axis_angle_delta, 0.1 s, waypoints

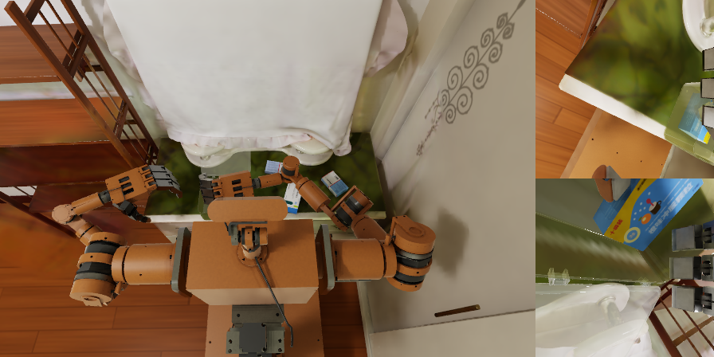R 408 158 57, 56 16 -82, -49 -73 -47, 73, tips -130 -44 139, -177 -129 131, -153 -158 128, -128 -183 116. L 300 427 151, -21 9 -97, 94 -25 -23, 115, tips -132 40 142, -207 171 112, -182 200 111, -151 224 101. Camera -197 -43 1270, 48 1 -87, -2 -100 -2

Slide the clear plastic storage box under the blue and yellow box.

right position: 0.0 -0.2 0.2; rotation: 0.74 -0.44 0.51 0.1; gripper: 8.0; thumb: 0.0 0.1 0.1; index: -0.7 -0.5 -0.1; middle: -0.8 -0.6 -0.2; ring: -0.7 -0.6 -0.1
left position: 0.0 0.0 0.0; rotation: -0.06 -0.34 0.94 0.3; gripper: 11.5; thumb: 0.0 0.0 0.0; index: 0.0 0.0 0.0; middle: -0.1 0.1 -0.1; ring: -0.1 0.0 -0.1
